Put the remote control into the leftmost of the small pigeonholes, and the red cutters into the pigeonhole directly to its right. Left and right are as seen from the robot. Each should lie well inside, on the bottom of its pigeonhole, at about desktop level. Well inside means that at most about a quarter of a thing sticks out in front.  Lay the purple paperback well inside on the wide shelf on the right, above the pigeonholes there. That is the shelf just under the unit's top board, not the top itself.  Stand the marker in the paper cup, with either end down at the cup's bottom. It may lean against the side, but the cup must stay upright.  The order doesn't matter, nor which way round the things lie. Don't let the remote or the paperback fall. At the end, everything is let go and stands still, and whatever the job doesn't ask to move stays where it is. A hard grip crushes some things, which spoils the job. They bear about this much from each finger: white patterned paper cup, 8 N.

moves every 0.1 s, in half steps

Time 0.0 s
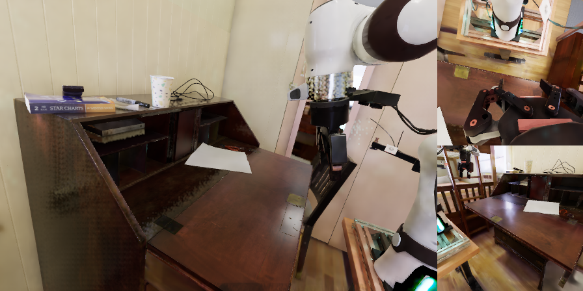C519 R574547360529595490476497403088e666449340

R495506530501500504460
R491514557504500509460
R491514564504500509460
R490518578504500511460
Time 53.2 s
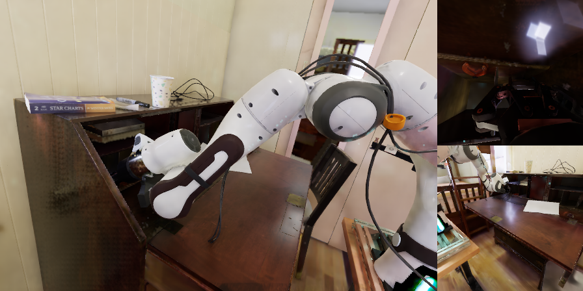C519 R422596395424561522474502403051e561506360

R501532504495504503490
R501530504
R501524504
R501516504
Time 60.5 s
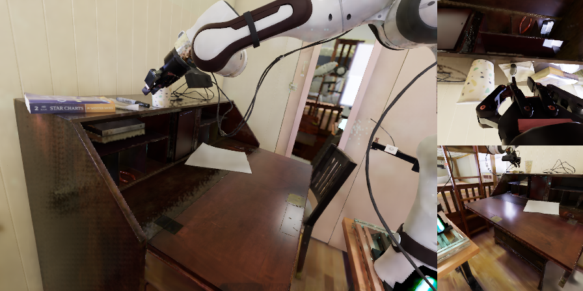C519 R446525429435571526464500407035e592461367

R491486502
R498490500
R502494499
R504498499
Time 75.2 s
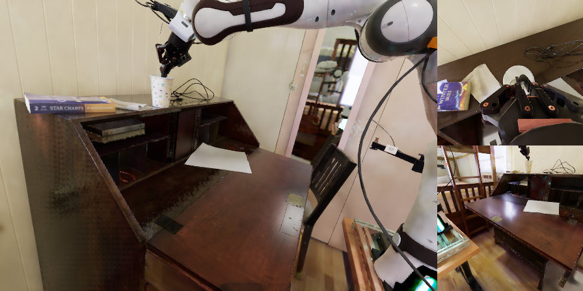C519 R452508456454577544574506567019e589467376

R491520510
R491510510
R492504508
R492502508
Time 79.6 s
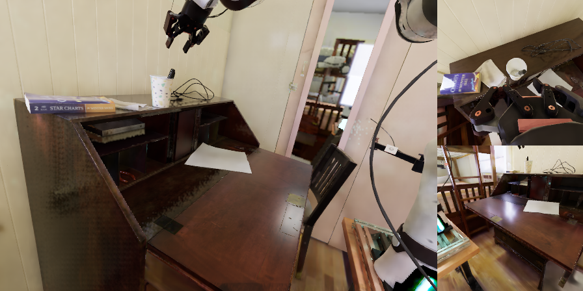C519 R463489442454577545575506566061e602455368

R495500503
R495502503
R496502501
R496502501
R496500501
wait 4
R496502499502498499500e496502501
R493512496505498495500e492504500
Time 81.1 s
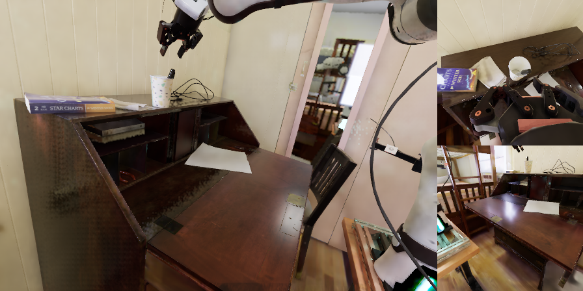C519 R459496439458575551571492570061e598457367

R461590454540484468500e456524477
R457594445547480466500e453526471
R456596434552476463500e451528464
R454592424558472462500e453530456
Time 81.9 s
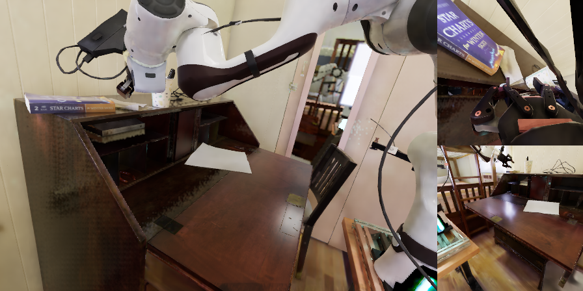C519 R439522411458547577535430562061e583467353

R448556371572458474500e468534427
R450548363571456476500e475534424
R455540360571456480500e480532426
R461536359568456483500e486530427
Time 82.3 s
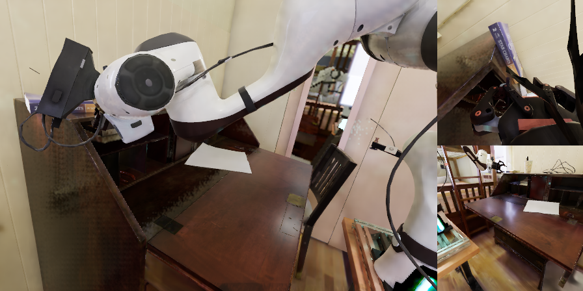C519 R429530386440524577513408538061e578474341

R468532363563458486500e492528430
R477528371556462488500e497524436
R485524388549468491500e501520445
R493518408541474493500e502514455
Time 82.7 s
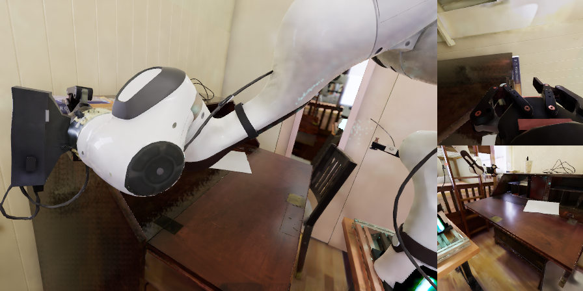C519 R423535362425507565501401512061e576478331

R499514434532480495500e504510466
R506510466523488497500e505502479
R509504496515496499500e504498491
R513502515508500500500
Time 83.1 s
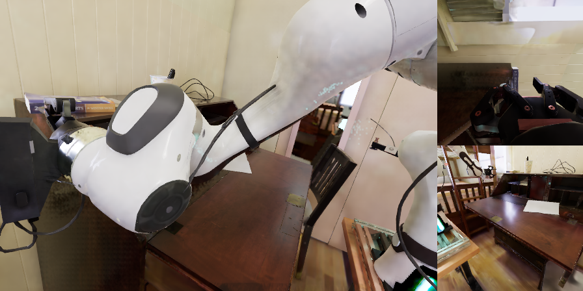C519 R421536352419501559500400502061e576480327

R513500524
R515500524
R515502522
R515504522
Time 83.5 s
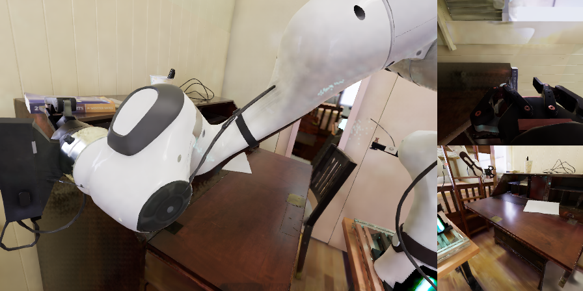C519 R421536353419500559500400500061e576480327

R514502518
R511500513
R509498506
R508494502
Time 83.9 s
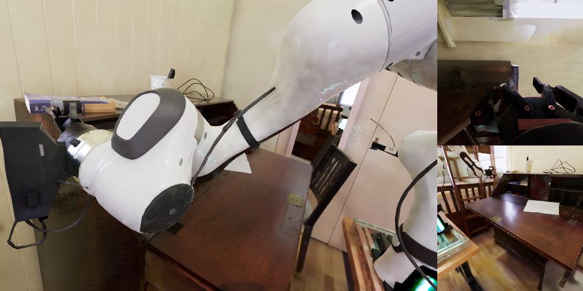C519 R422537355420500560500400499061e576480327

R506494499
R504496499
hold
hold
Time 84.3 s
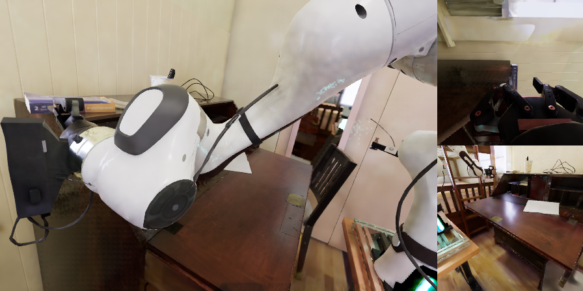C519 R423536355420500560500400500061e577479327

R499504498
hold
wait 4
R477500521
R455500543
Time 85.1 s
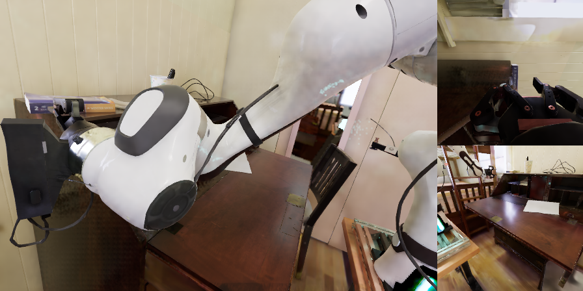C519 R423536356420500560500400500061e577479328

R454500540
R435504549
R421510549
R425512540
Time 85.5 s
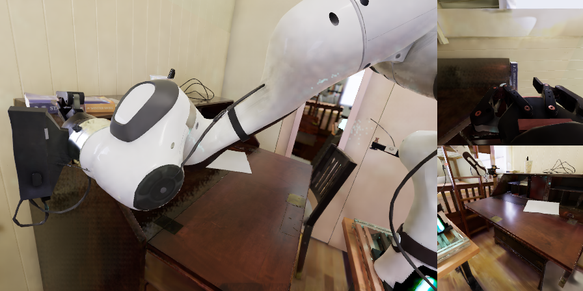C519 R418535364421499561501400501061e573483331

R418512544
R413514547
R421512537
R419512541
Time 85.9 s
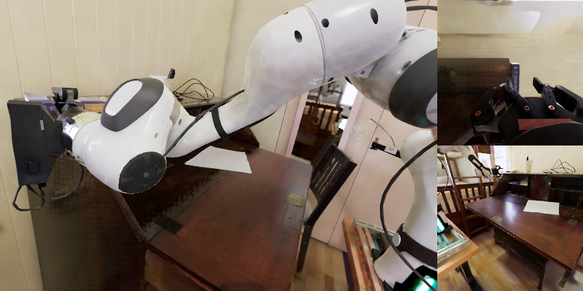C519 R410535372421499561501400500061e568490336

R417514540
R422512533
R430514527
R438514520
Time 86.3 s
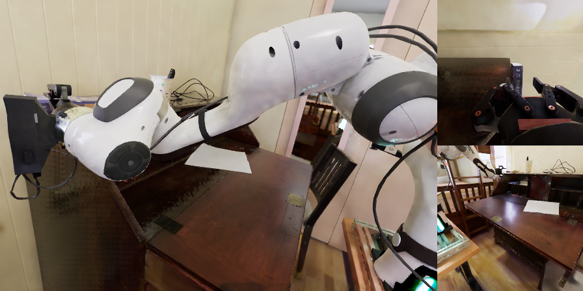C519 R402535379421499562501400500061e563498342

R441512515
R452510505
R464510498
R473510494
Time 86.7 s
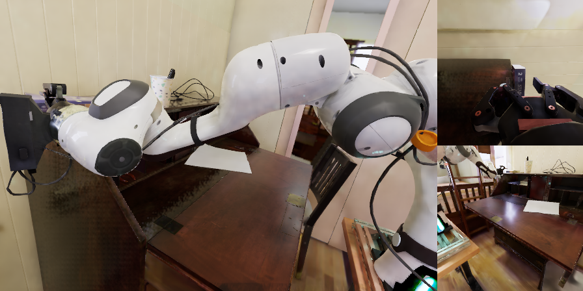C519 R398535382421499561501400500061e561505345

R478510491
R482510490
R482510490499496496500
R485504492
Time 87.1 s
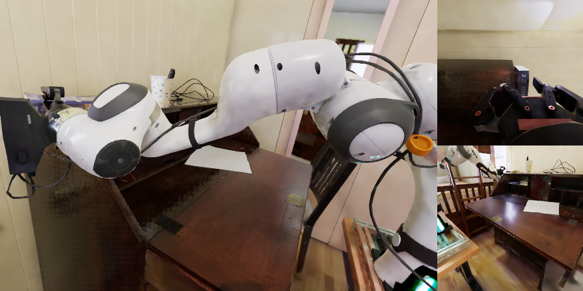C519 R397538382421501561499400500061e560508346

R487494493
R490486491501498502460
R494484492500498502460
R497488495500500502460
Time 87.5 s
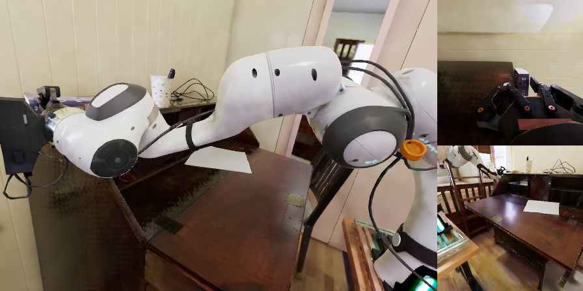C519 R396537381420500560499400500047e560510347

R500494498500500500460
R502500500500500500464
R503506503500500498471
R503504503500500498471
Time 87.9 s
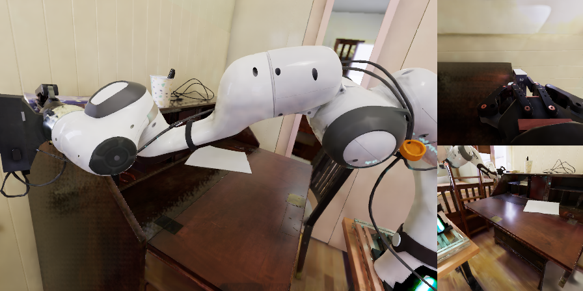C519 R395536380420500560500400500030e560510347

R503504503500500498471
R503504503
R503504503
R503504503
R503504503
R506502499502504499490
R509498498505506497490
R516496492507510497490
R522496485507516497490
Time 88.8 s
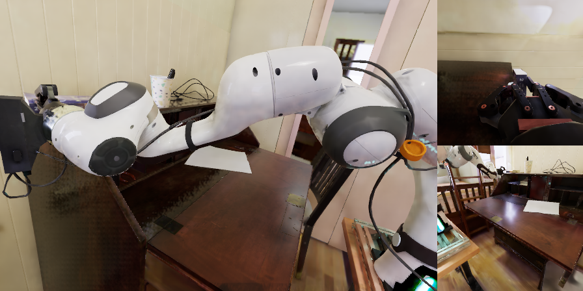C519 R396536380420500560499400498030e560510346

R531494474504522499490
R539494464502528500490
R540496460500526502490
R538496460498524501490
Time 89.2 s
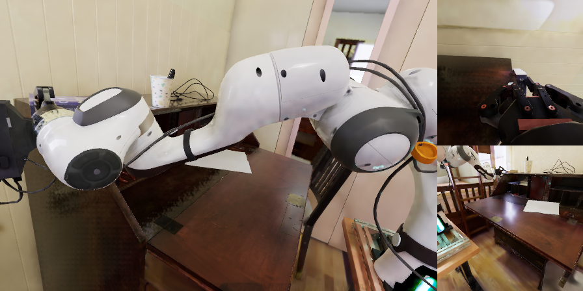C519 R399536377427499568499400497030e560510343

R534500469494520501490
R530502478491518502490
R524502485493512503490
R519502488496510501490
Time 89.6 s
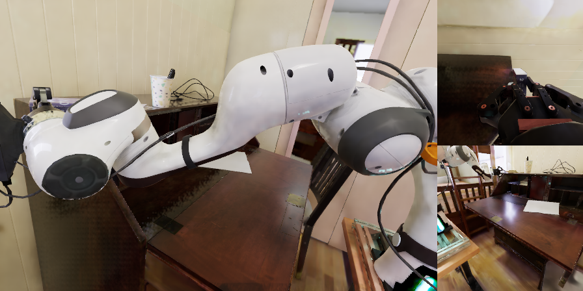C519 R401536375431499572500400498030e560510340

R517504490496508501527
R517502490496508501527
R517502490496508501527
R514498491498506501518
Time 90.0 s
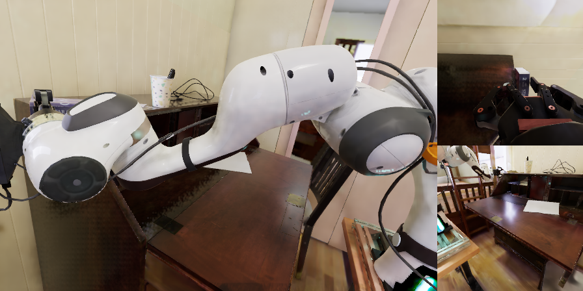C519 R402538374432501573499400500052e560510340

R510490492500504502509
R507486496
R504486501
R503490505
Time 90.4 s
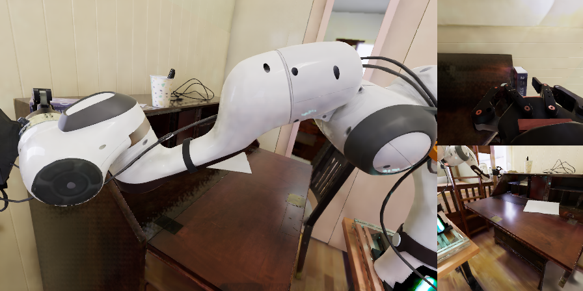C519 R403537373433500574500400500057e561509338

R501496504
hold
hold
hold
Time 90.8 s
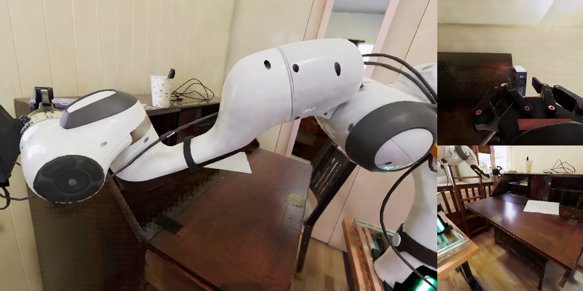C519 R403536374433501574499400500057e561508338

R519500482
R540500462500500500500
R565498450
R583492443501502502500
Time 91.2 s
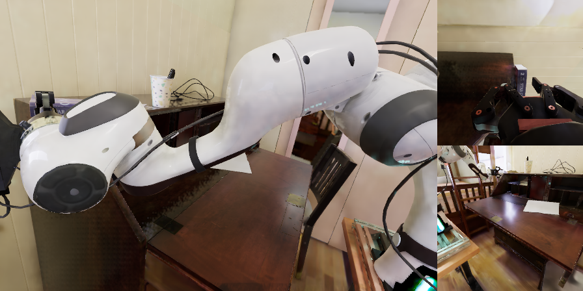C519 R408538369434501575499400500057e563502335

R588490451
R591492488
R591492525500502502500
R583494548
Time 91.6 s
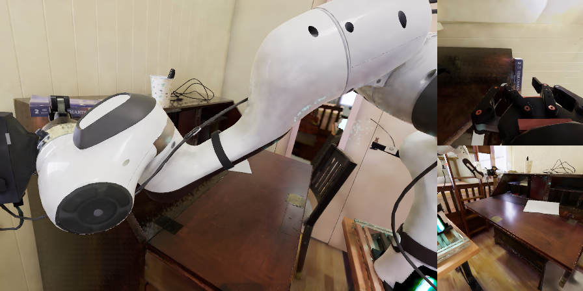C519 R419537366435501576499400500057e569490330

R575494567
R567494575
R557494571500498502500
R547496571
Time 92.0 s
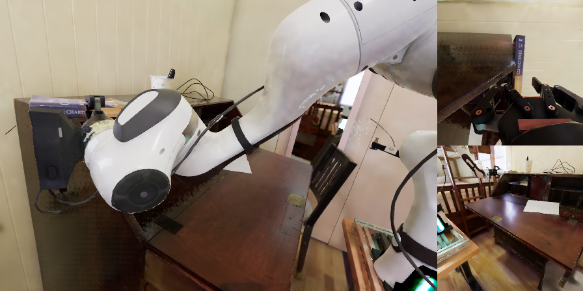C519 R429537378437500578499400499057e574481332

R537496562498496501500
R528498556
R520498546
R508498527498494501500
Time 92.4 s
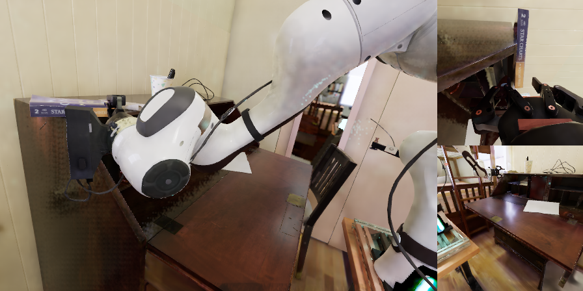C519 R435537388438500579499400499057e577477334

R501498521498494501500
R498498518498494501500
R495498519498494501500
R493498519498494501500
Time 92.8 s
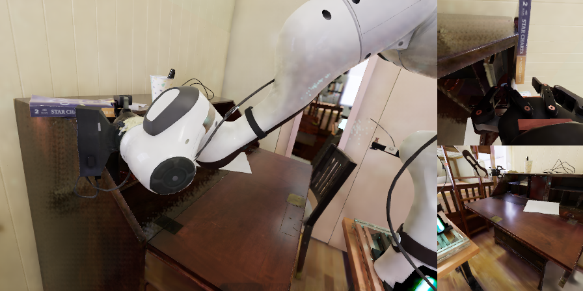C519 R437537391439500579499400499057e577475334

R492498519498494501500
R492496517498492501500
R491496514498492501500
R491496514496492501500
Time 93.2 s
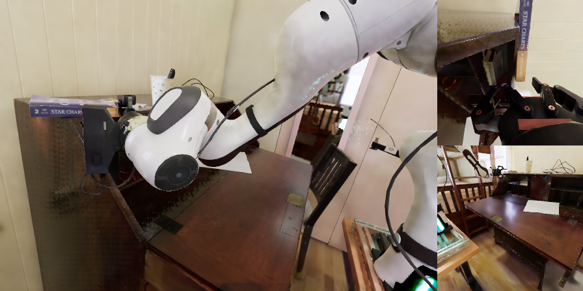C519 R438537394439499579499400499057e578475335

R489496510496494501500
R487496503498492501500
R486496499498492501500
R486498497498492501500
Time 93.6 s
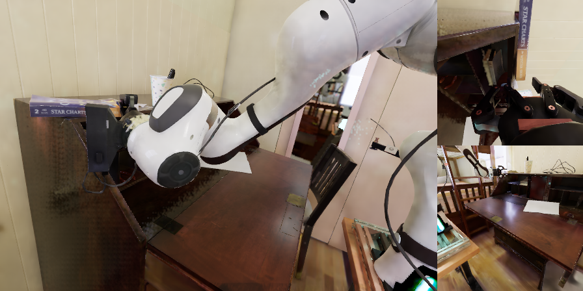C519 R438537395439500579499400499057e578474336

R486498499498494501500
R484498498498494501500
R486496499498494501500
R488496499
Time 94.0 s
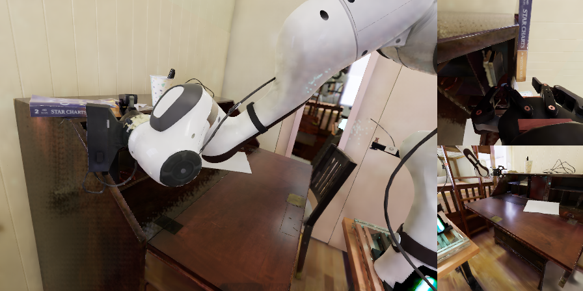C519 R437537395437500578500400500057e578474336

R492496500
R492498498
R494500499
R495502497
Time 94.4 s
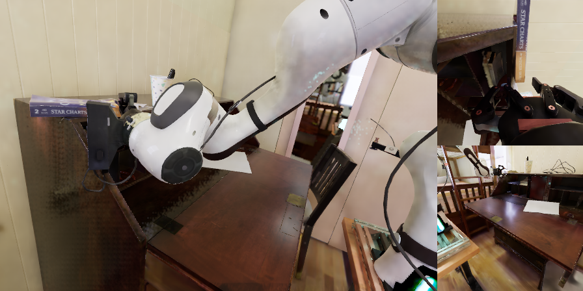C519 R437536395437501578500400501057e578474337

R496502499
R496502499
R498502501
R498502501
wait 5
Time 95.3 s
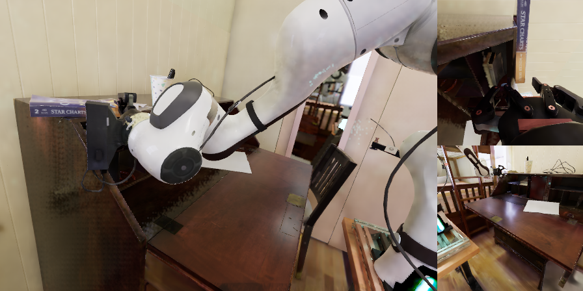C519 R437536395437501577500400501057e578474337

hold
hold
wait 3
R498500501500496498500
R495500505500492498500
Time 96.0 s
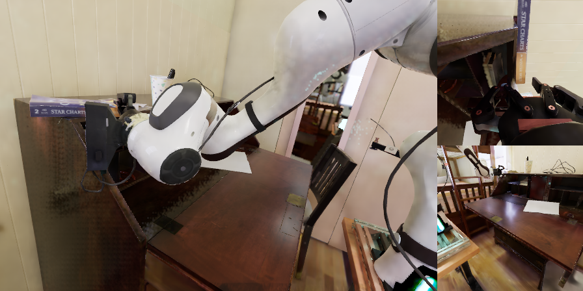C519 R436536395436500577500400500057e578474337

R492500506500490500500
R492500508500488500500
R492500508498486500500
R492500508498484500500
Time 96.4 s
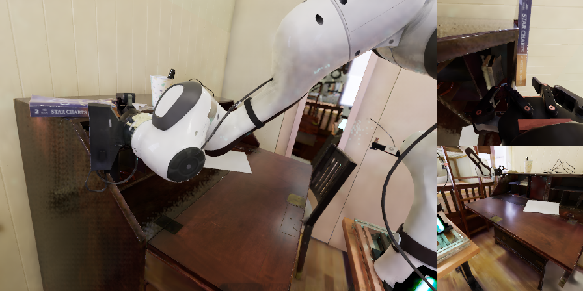C519 R434536396432499573499400499057e577474338

R494500509496484501500
R496500507496486501500
R496500507496486499500
R497500505496486499500
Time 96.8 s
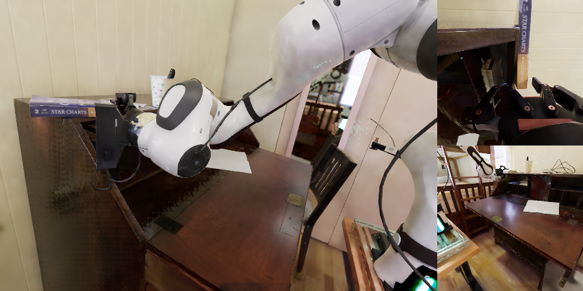C519 R433537397428499569500400499057e577474339

R497498505496486499500
R497498505496486499500
R500496502496490499500
R502496500496492499500
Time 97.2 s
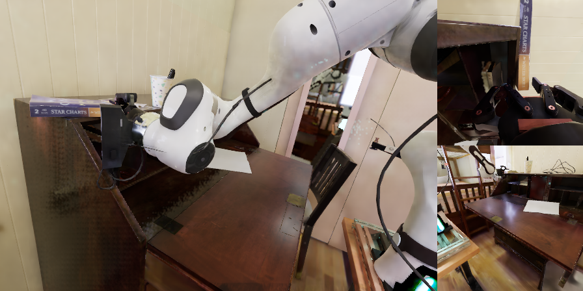C519 R431537399423499564500400498057e577474341

R505496497496496501500
R505496497
R505496497
R505496497
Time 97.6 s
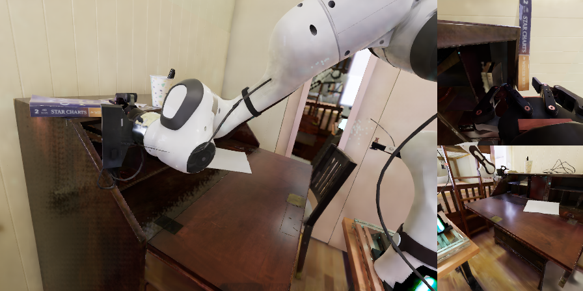C519 R431537399423499564500400499057e577474341

R507496497
R507496497
R507496497498498500460
R507498497499500498460
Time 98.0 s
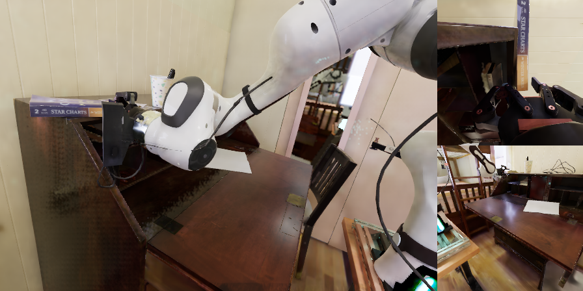C519 R431536399422500563500400500049e577474341

R507500497500500498460
R507502497500500498460
R507504497500500498468
R506504499500500500470
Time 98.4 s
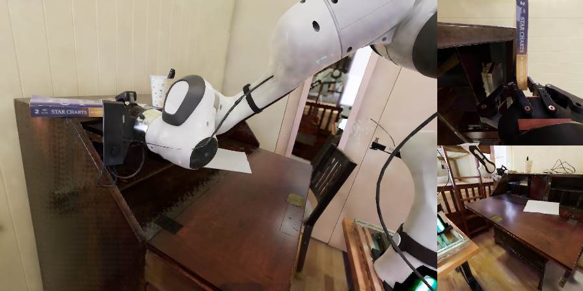C519 R431536398422501563500400501030e578473341

R504504499500500500470
R504504499500500500470
R502504500
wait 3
R502494500
R502482500
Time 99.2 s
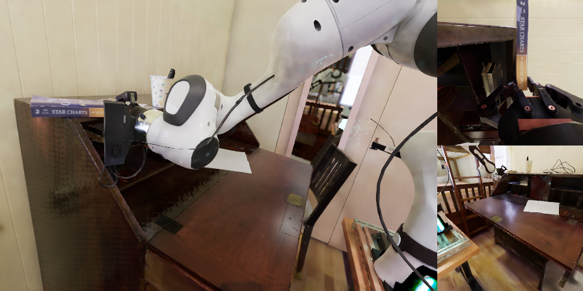C519 R432536398422501562500400501030e578473341

R504468499
R505454497
R506438493
R506422493
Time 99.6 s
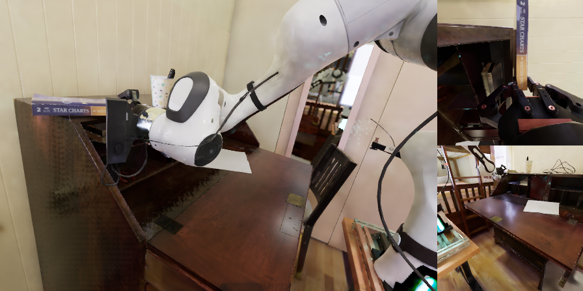C519 R433534397422501562500400502030e580471341

R503430495
R500444498
R498460501
R495470505
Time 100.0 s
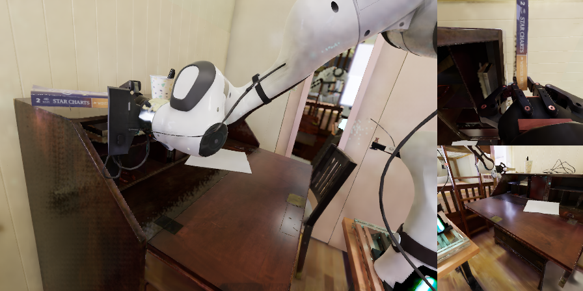C519 R434529397421502562500400502030e583468342

R493472504
R491472504
R491472502
R491478502
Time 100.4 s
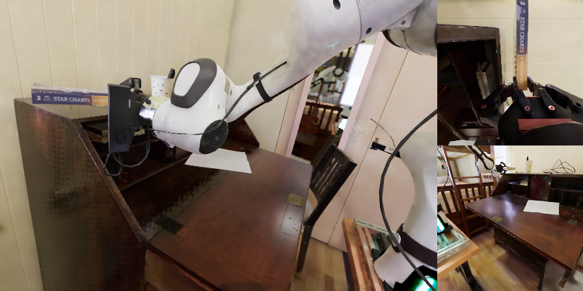C519 R434527397422501562499400501030e583467342

R492486500
R492496500
R494502501
R496504501
